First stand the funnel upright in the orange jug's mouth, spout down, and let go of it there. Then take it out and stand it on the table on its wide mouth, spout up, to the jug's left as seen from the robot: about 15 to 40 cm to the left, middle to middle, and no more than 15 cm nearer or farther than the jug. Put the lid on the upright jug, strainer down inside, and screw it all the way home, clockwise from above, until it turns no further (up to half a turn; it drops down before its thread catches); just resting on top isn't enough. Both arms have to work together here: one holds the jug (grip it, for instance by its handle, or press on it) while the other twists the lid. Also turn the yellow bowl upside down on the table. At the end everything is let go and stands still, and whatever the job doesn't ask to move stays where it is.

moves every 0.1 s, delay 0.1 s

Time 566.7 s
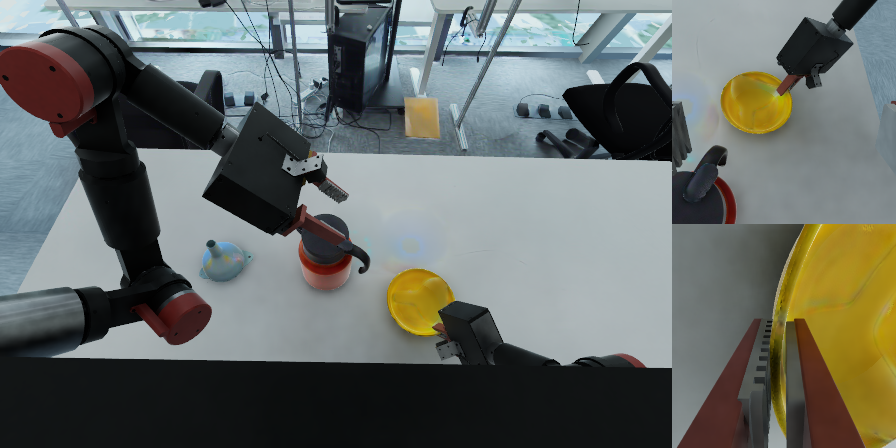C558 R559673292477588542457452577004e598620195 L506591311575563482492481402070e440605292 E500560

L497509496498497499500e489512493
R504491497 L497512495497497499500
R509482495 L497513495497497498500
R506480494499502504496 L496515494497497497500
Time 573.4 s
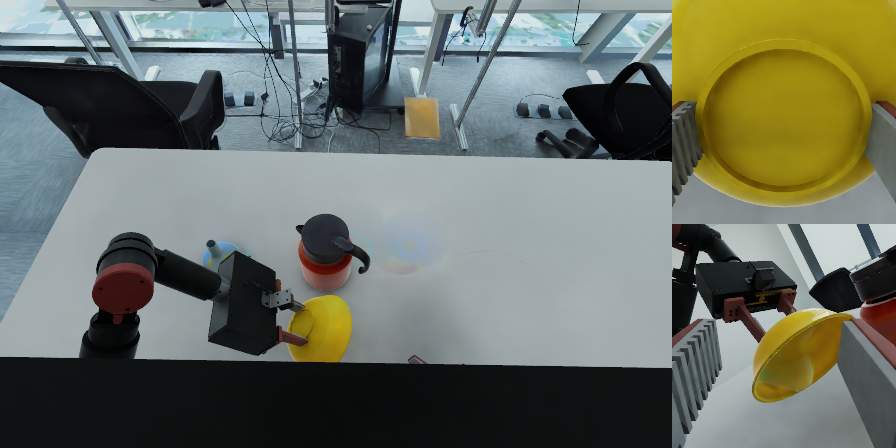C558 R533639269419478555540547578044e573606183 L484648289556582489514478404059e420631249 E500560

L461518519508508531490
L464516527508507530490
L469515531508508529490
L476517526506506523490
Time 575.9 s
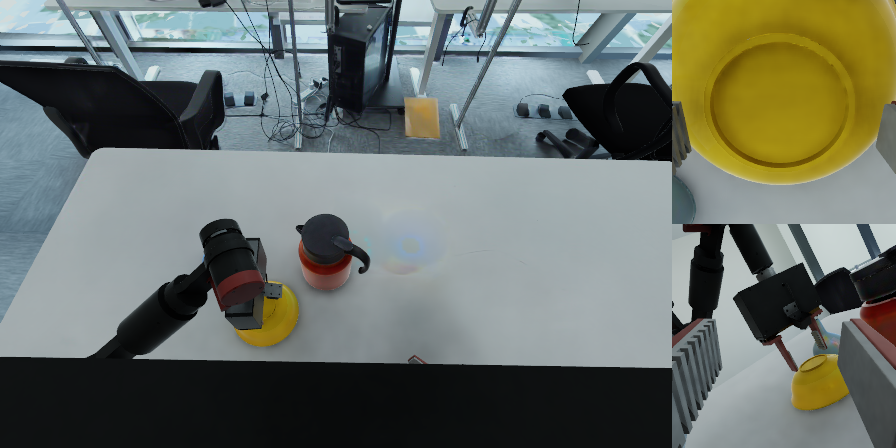C558 R533639269419478555540547578044e573606183 L464663304497600500504500400070e422627267 E500560

L500472500e520495503
L502481500
L501491500
L500498500
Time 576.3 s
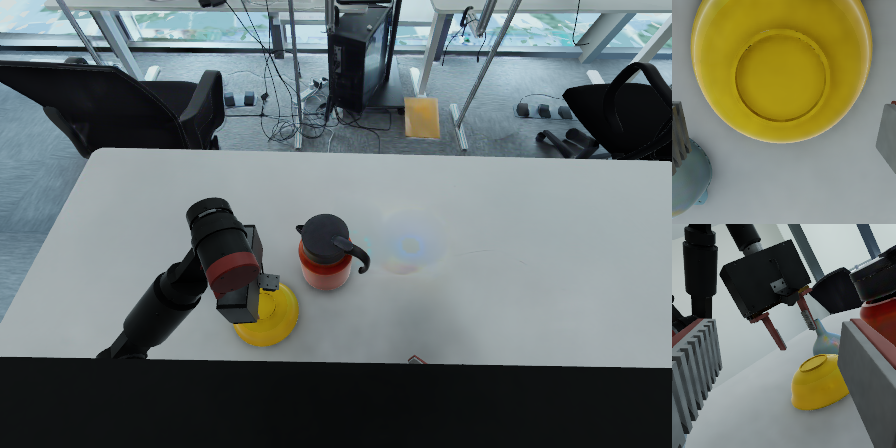C558 R533639269419478555540547578044e573606183 L465654305498600500504500400070e427625269 E500560

hold
hold
hold
hold
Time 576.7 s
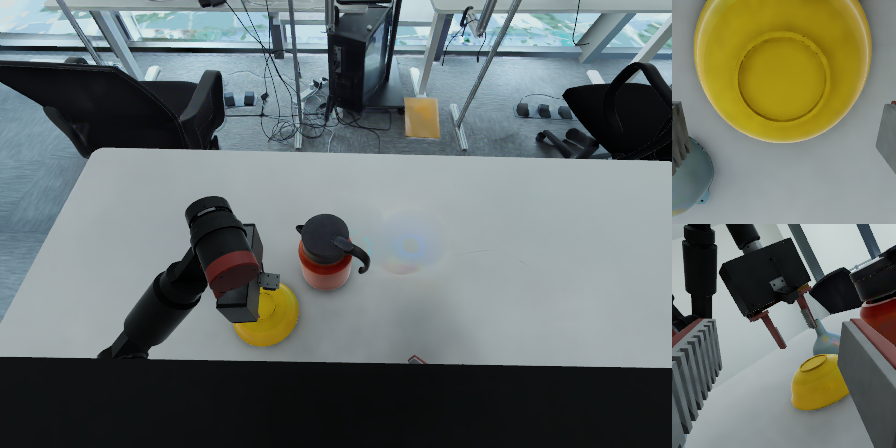C558 R533639269419478555540547578044e573606183 L465654305498600500504500400070e427625269 E500560

hold
hold
hold
hold
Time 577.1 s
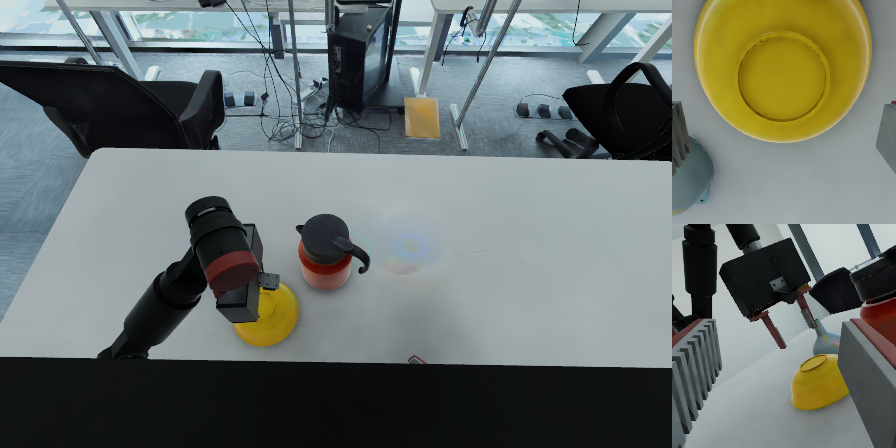C558 R533639269419478555540547578044e573606183 L465654305498600500504500400070e427625269 E500560

hold
hold
hold
hold
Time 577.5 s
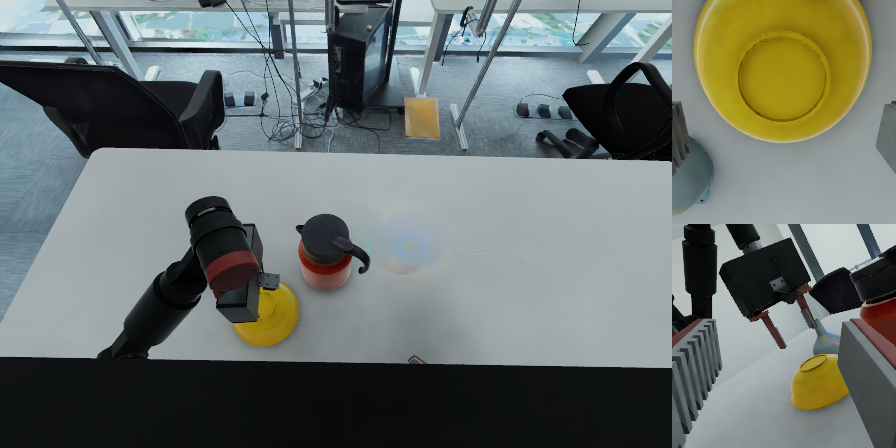C558 R533639269419478555540547578044e573606183 L465654305498600500504500400070e427625269 E500560

done
